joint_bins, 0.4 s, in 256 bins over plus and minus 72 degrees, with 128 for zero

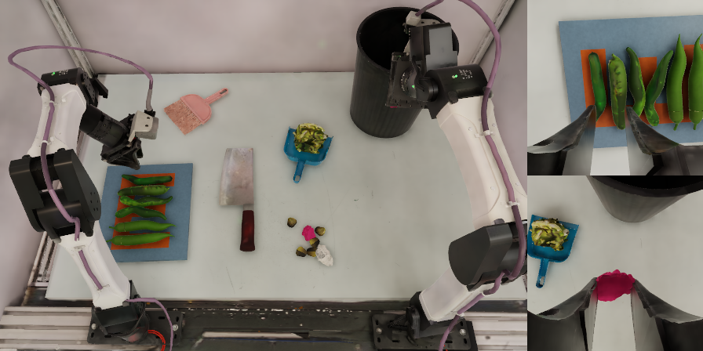R joints 11 93 104 -55 10 10, 410 -250 302, 72 -3 -69, -6 -100 -2, 29. L joints 13 113 102 -89 33 106, 351 322 152, 0 -58 -82, -100 -1 1, 26. Camera -174 6 968, 51 3 -86, 2 -100 -2

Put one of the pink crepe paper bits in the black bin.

122 138 137 138 122 121 56 128 128 128 128 128 128 80
